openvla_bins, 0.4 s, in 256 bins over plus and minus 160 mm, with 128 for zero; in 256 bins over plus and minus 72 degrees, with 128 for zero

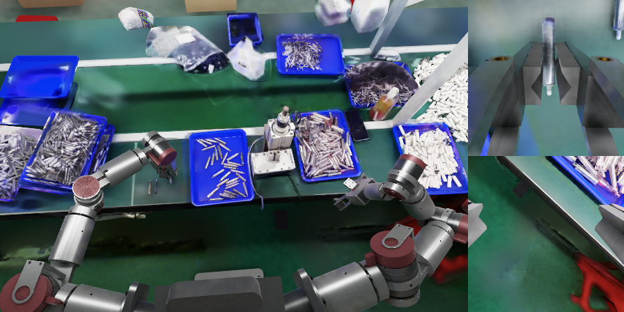R 406 134 1167, -4 12 99, 71 -69 12, 82. L -275 87 1367, 0 41 91, -99 -10 4, 9. Camera 1322, -1 -42 -91

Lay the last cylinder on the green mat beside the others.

128 128 128 128 128 128 253 103 149 127 115 130 118 0
